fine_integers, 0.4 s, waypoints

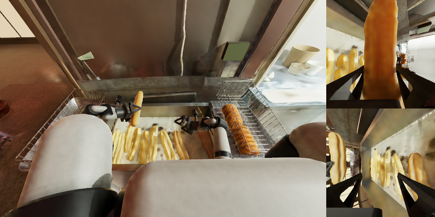R 494 -40 220, 43 75 -50, -1 -55 -83, 90. L 524 225 327, 52 -70 -49, -1 -58 81, 69. Base. Camera 63 63 841, 68 0 -73, -1 -100 -2
49359,-3982,22005,-21161,2675,-4791,8967,52421,22469,32670,21222,2921,5979,6893,0,0,0

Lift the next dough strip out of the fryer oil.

47229,-8345,18291,-25658,1714,-5627,9000,52616,35243,37594,25462,1811,7632,6714,-5,0,1
